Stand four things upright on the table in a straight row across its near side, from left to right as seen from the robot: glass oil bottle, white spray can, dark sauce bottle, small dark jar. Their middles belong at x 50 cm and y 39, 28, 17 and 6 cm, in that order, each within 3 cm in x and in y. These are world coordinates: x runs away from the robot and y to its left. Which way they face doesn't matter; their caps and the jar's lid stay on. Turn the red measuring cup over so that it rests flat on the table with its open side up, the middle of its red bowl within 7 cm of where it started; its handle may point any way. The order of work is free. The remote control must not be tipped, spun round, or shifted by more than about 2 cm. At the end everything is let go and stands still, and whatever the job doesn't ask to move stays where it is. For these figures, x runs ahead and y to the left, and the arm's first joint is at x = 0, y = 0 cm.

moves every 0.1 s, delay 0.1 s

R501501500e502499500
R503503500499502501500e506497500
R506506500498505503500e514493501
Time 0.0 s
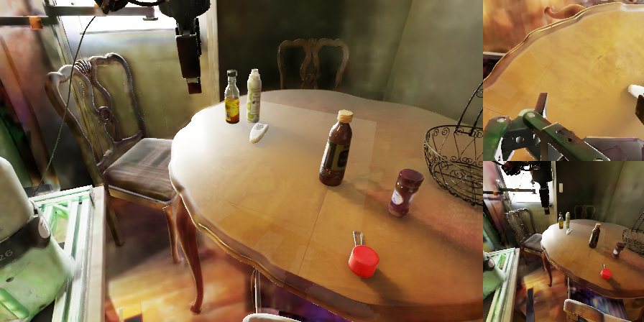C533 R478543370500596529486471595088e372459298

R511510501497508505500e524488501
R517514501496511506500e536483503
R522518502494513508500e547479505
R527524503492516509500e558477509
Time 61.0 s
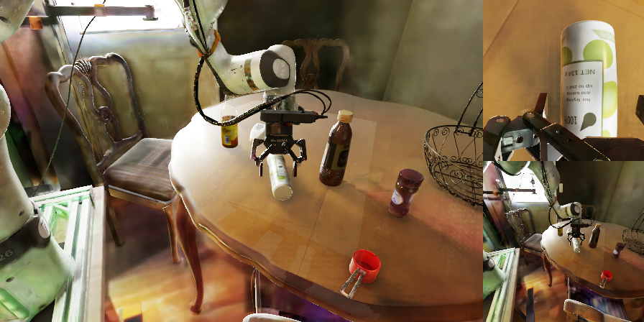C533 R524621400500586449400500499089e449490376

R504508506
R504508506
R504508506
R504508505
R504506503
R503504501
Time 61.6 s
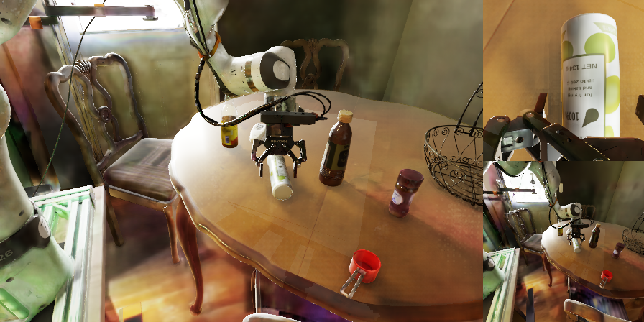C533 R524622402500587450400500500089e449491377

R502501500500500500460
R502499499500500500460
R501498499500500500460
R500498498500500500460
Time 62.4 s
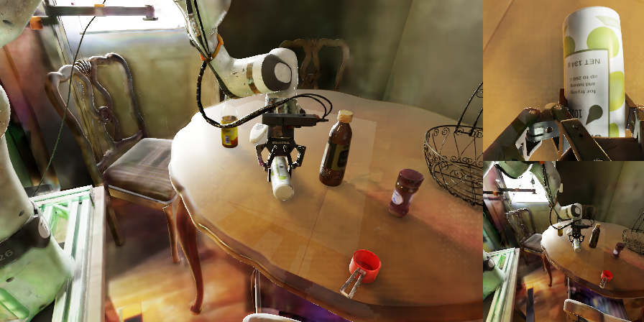C533 R526623402500587450400500501052e449492377

R499496499500499500460
R499492499
R498489499
R498487499
R498485499
R498484499
R497485499
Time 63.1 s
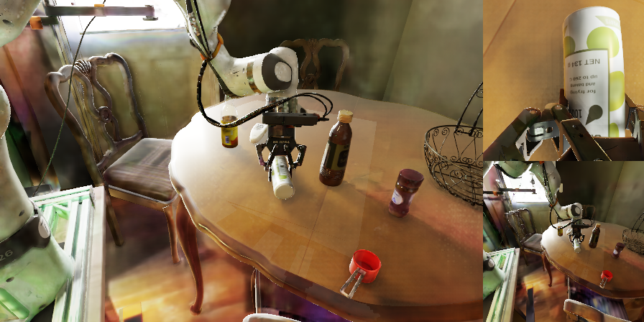C533 R526622402500587450400501501052e449492377

R496487498
R495489498
R495490497
R495490497
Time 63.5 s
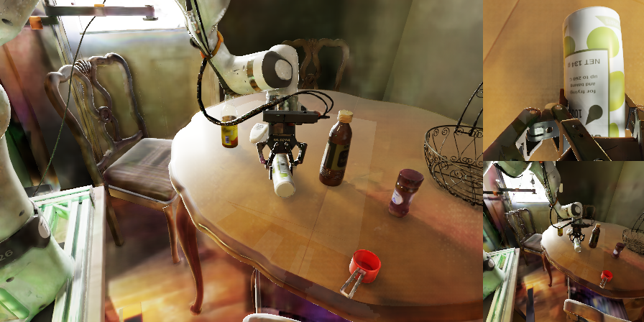C533 R526621403500587451400501501052e449491377

R496492496
R497495496
R499498497
hold
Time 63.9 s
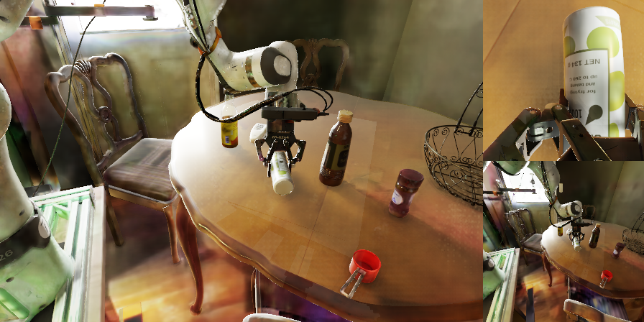C533 R525619402500587451400500501051e448489376

hold
hold
hold
hold
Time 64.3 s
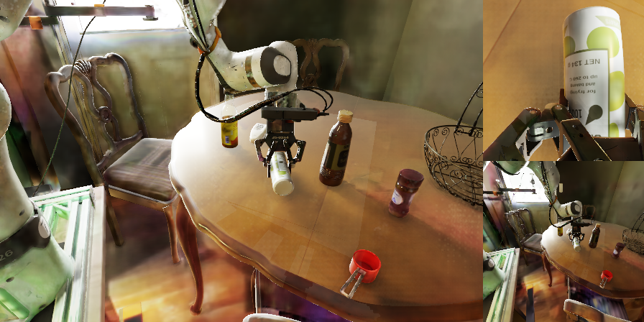C533 R525619401500587450400500500051e448489376

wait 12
R501488502503500500490
R501475502505499500490
R497463505511498500490
R493453507517497501490
R484456509523495502490
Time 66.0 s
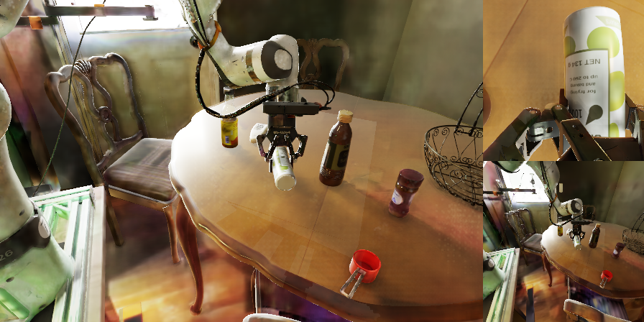C533 R526614404502589453400501499052e447486374

R476463510527495503490
R470472511529494504490
R467477512530494505490
R467479513530494505490
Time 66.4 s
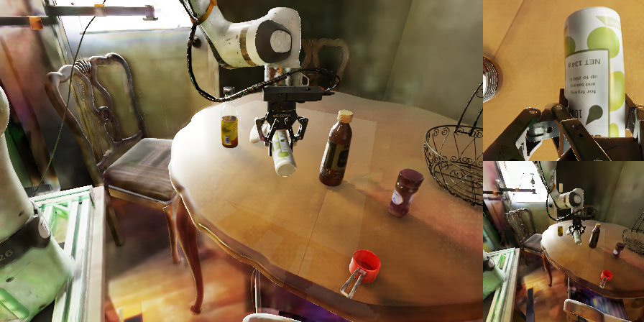C533 R524604409503597474400501494052e444474365

R468479514530494504490
R471479514530494503490
R472480513529494503490
R474482512529494503490
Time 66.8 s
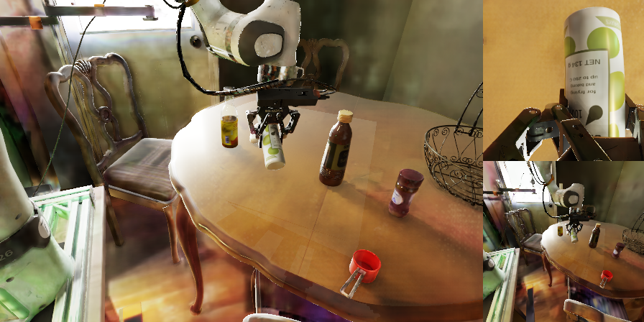C533 R517601415498600502401498488052e443466356

R477483511528495502490
R479485510528495502490
R481487509527495502490
R483489508526495502490
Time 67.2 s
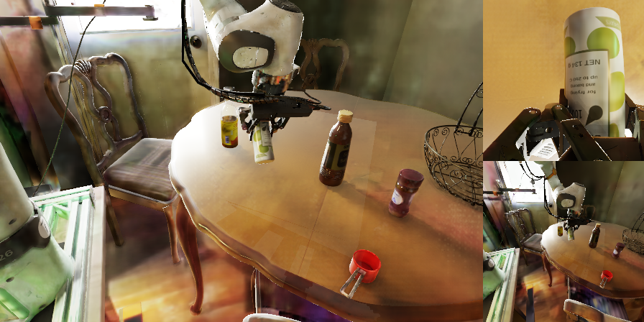C533 R511598421491595529402496482052e444462349

R485490508526496501490
R485491508525496502490
R483492509525496503490
R483494510525495504490
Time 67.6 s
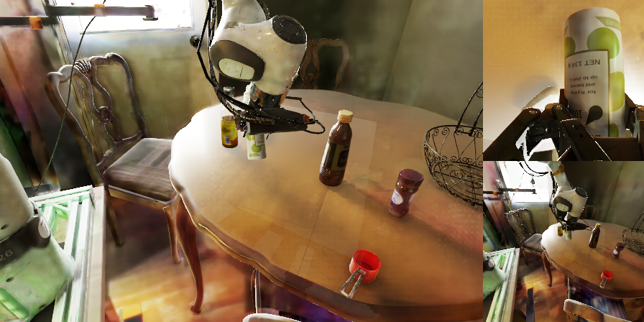C533 R506597426484584552403497476052e446462345

R484497511526495504490
R485500512526496504490
R487501512526496505490
R490507511522497504490
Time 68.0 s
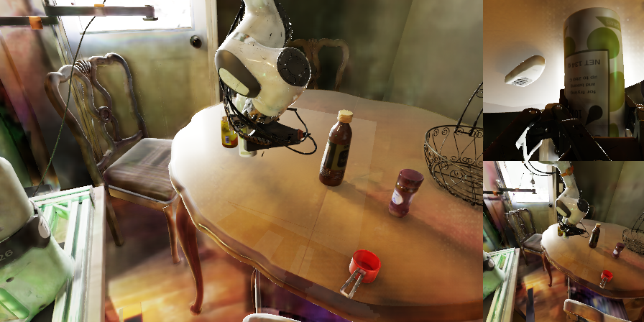C533 R500596430475567570405497469052e451464343

R494513511520498503490
R499511509514500501490
R503513508509501500490
R505512506505502500490
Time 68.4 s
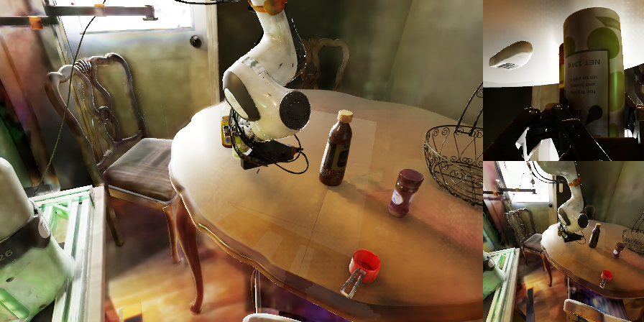C533 R496599432469553579406499465052e458469342

R506510505503502499490
R506507503503503499490
R505506502503503499490
R505507501502503499490
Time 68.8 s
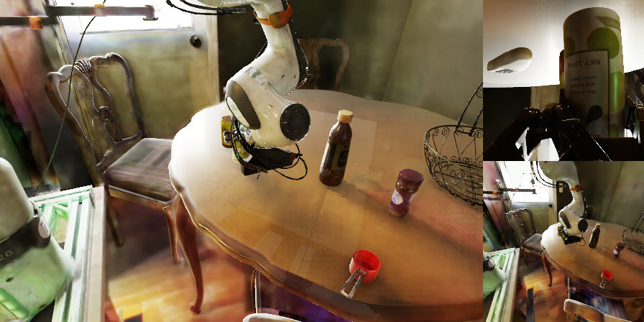C533 R496603433469551580407499464052e461472343

R505508500502503499490
R505508500502503499490e510507495
R506508500502503499490e510507495
R506506500502503499490
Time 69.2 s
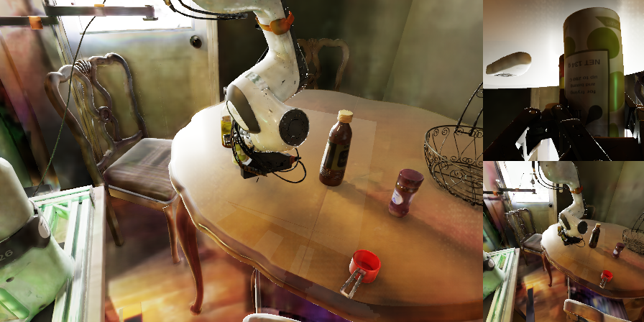C533 R496605433468550580407499464052e462473344

R507505499501503498490
R506503499501503498490
R505503499500503498490
R505503499500503498490
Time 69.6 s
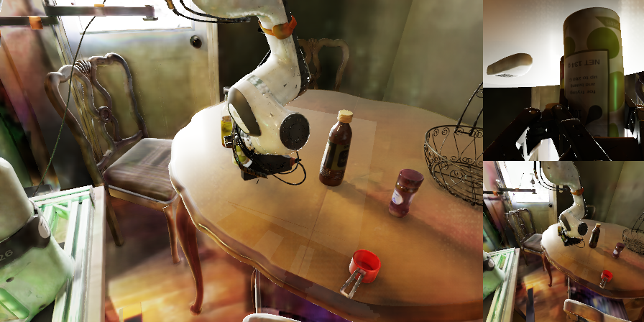C533 R496606433468549581407499464051e464475343

R505503499500503498490
R504503498
R503503497
R501503497
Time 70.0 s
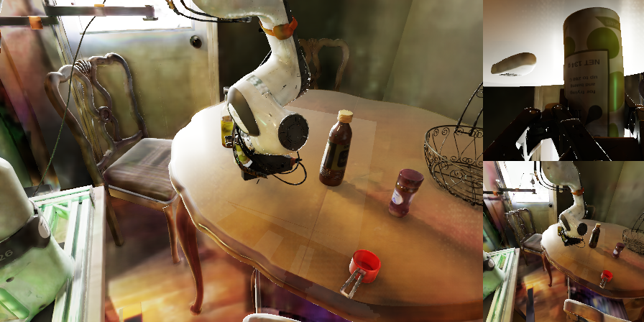C533 R497606434470549582406500466051e464475343

R500503497
R498503497
R498503497
R498503497
R498500497499500500538
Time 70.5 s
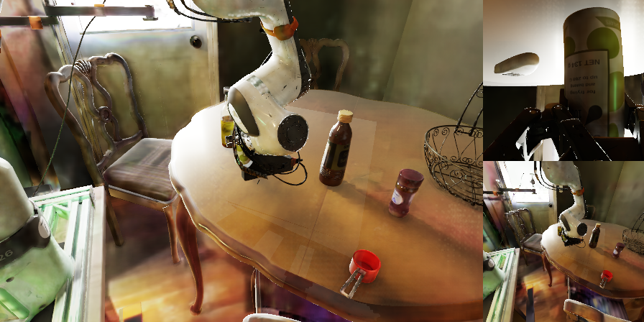C533 R498606434471549582406500467051e464475343

R498496497499500500538
R498496497499499500538
R497494498500499500530
R501486487500499500521
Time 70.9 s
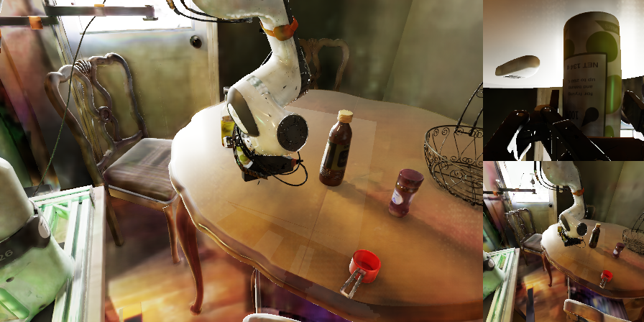C533 R498606433472550582406501467072e464475342

R505479475500499501513
R509470461
R511462452
R517460444500503502500
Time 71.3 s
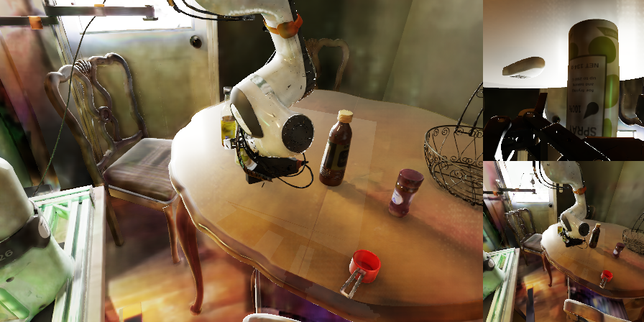C533 R502605427473551582405502468089e463473339

R522462441499507503500
R531468442498513504500
R537473445498516504500
R545476451498519504500
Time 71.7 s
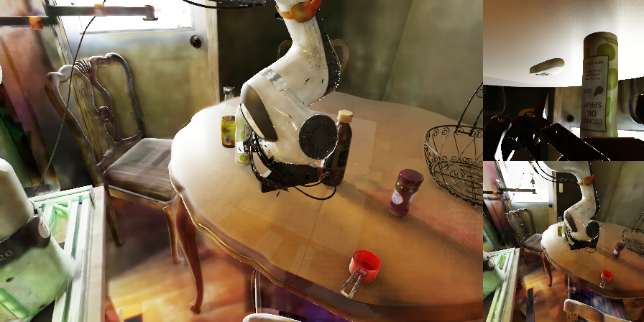C533 R513598410483552583403503477089e460467332

R551478457499521504500
R558480465498523504500
R564481471498523504500
R570481480498523503500
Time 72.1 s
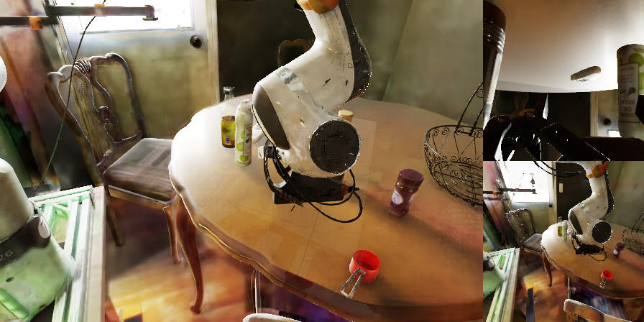C533 R530595396500555584400502499089e459465328

R573482486499523503500
R567485493499520503500
R559489498500517503500
R540494502501510503500
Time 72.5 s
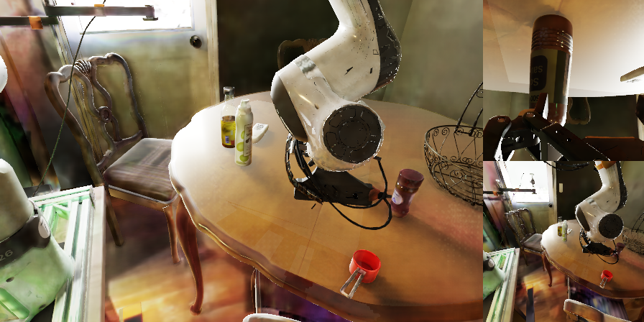C533 R549591390519557580402503521089e459466327

R524497505501506503500
R513498507501503503500
R509497507501502503500
R507496507
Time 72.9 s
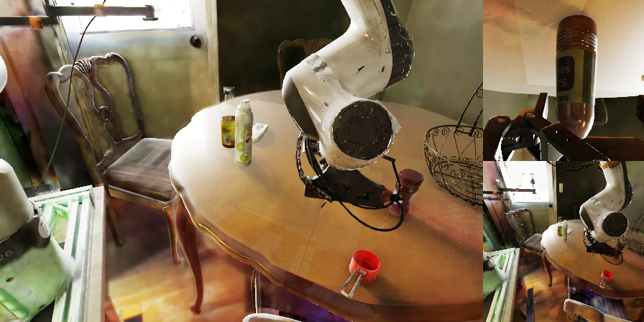C533 R555591389524558578404502527089e461467327

R506495507
R505496506
R503498503
hold
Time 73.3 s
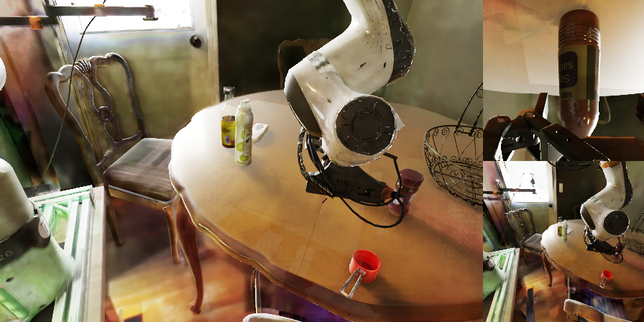C533 R557589390524557578404501529089e462468328

hold
hold
hold
R498499501
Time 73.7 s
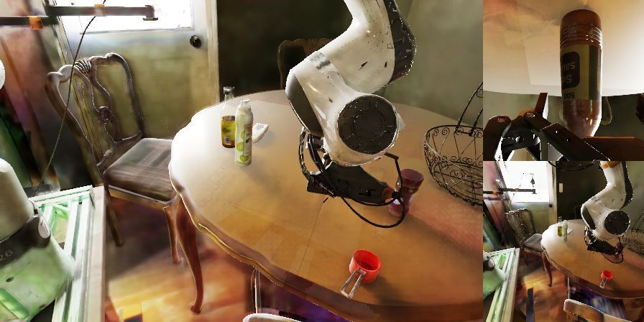C533 R558590390524558578404500529089e462468329

R498499501
R498499501
R498499501
hold
hold
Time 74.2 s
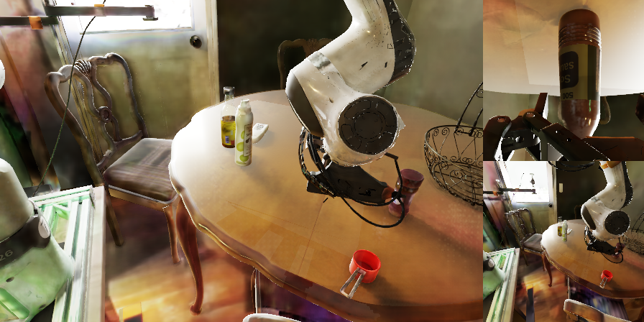C533 R557590391523557578404500529089e462468329

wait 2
R505505511
R509512522
R514519534
R517526541
R518526537
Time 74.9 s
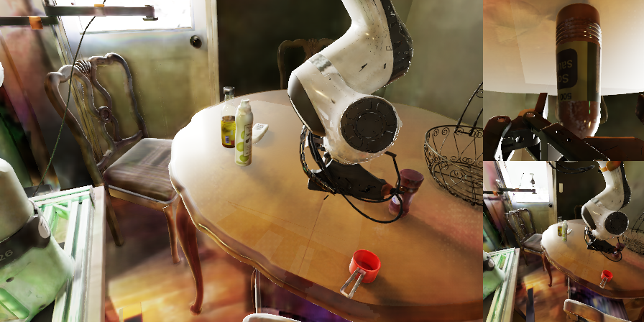C533 R558591396522557579404500526089e464470331

R518526532
R518524528500503499500
R517522525500503499500
R516520523500503499500
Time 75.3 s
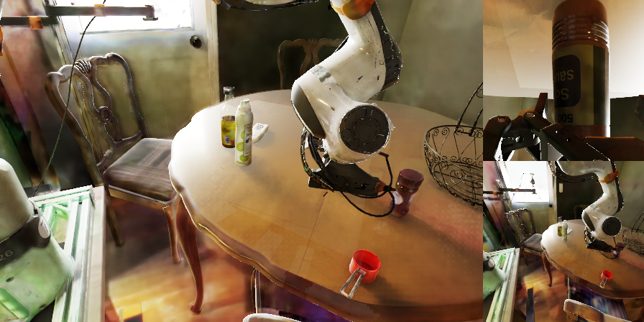C533 R560597405520557580403499525089e469476335

R513515517499504499500
R511510510499504499500
R509506505499504499460
R507503503499504499460
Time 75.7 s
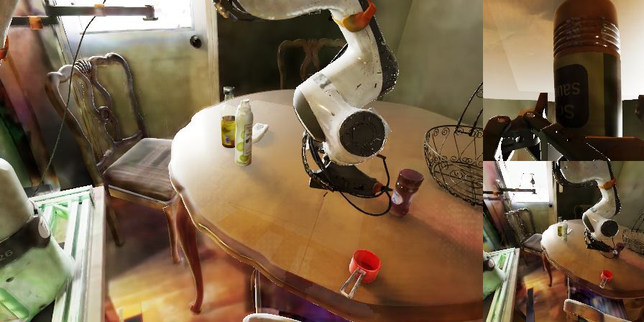C533 R562602410520557580403499525087e472481337

R506502502500504499460
R505502502500503499460
R503503502500502499460
R502503501499501499460
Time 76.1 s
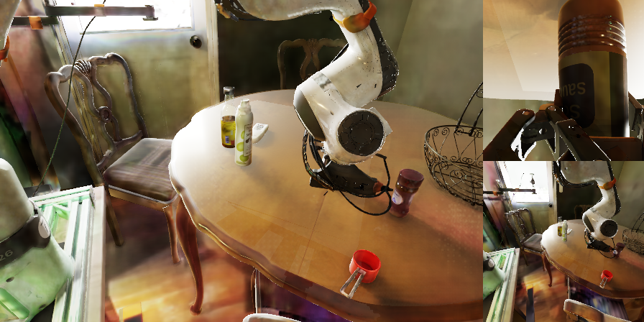C533 R564602411522557579404499528060e472481338

R501490501499500499460
R501477500499500499460
R501465499
R500453499
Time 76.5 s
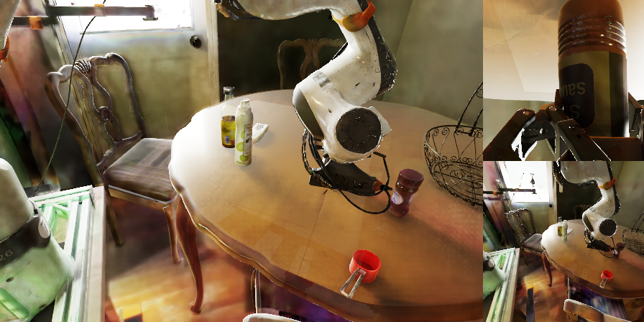C533 R564601411523558578404500529059e472481338

R498455500
R496462499
R492473498
R490482497
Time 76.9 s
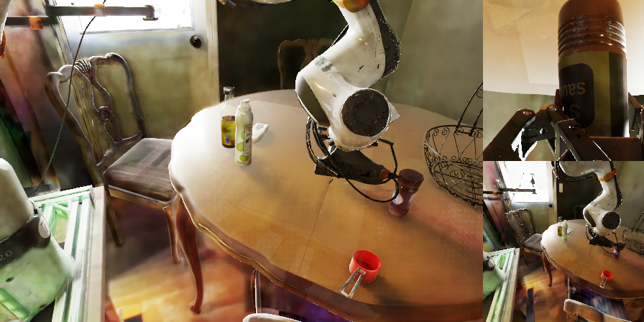C533 R567594411525557578405501530059e470478337

R489485497
R490484497
R492484498
R494485498
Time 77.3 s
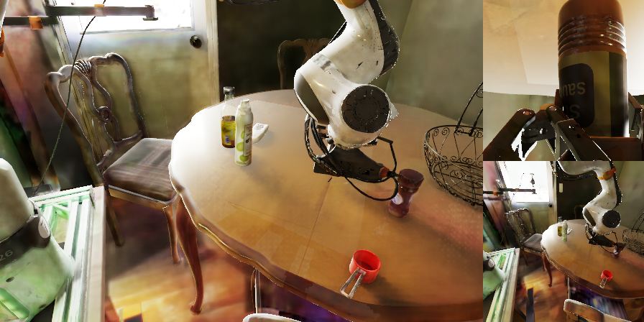C533 R565593411524558578404500529059e468477337

R496490499
R497496500
hold
R501503501
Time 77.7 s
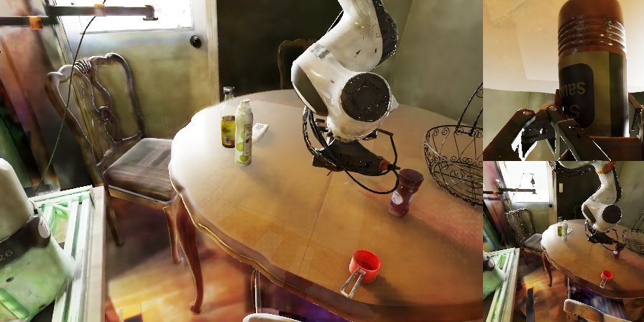C533 R564589411524558578404500529059e466474336

R502503500
R504502500
R504502500
R503502501
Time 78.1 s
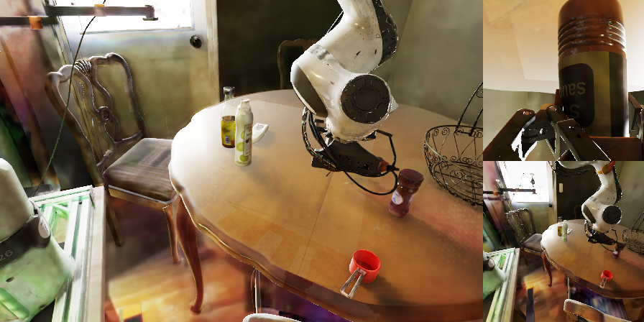C533 R563589410523558578404500528059e466474336

R503502502
R489502501501497499490
R475502500501493499490
R461502498500490499490
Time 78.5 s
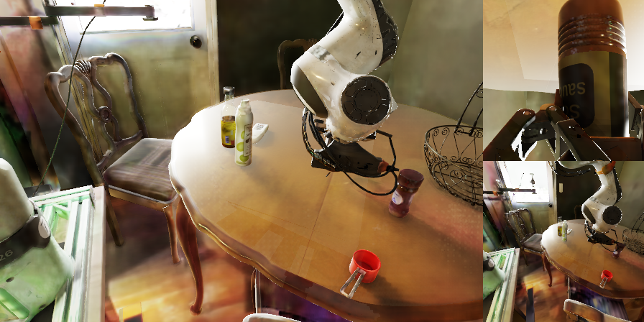C533 R562590411522557579404499527059e466474336

R451500495500489499490
R449496492500489499490
R446492491500488498490
R445490490500488498490
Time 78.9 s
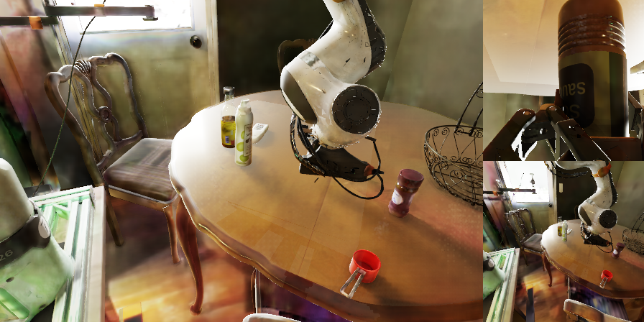C533 R551593411513557581401498517059e464472335

R444489490500488498490
R443489491500488498490
R443490491500488497490
R443490491501488497490
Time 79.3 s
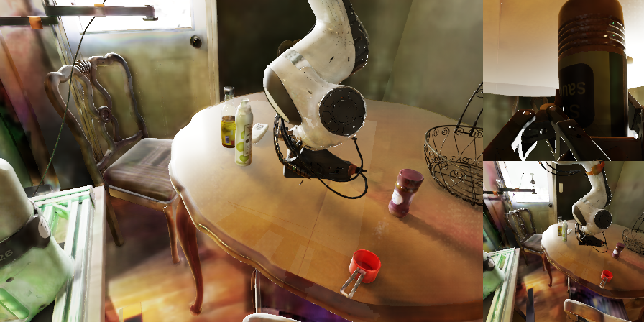C533 R536592410503558582400498505059e460467334

R443491492501488497490
R443491493501488498490
R446491493500488498490
R453499494500490497490
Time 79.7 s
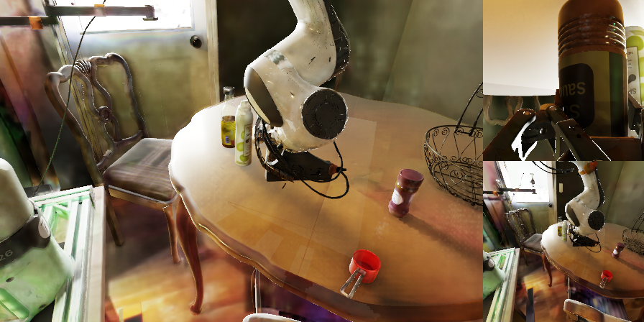C533 R521593408493557582400498493059e455464333

R461505495501491497490
R471507496501494497490
R481511497501496498490
R490512499501497498490
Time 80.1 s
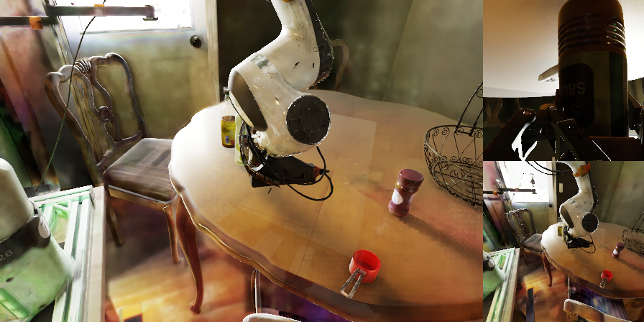C533 R510595406487558581401498485059e453462332

R495512501501498498490
R498510502502499498490
R500509502502500497490
R503508503502500497490
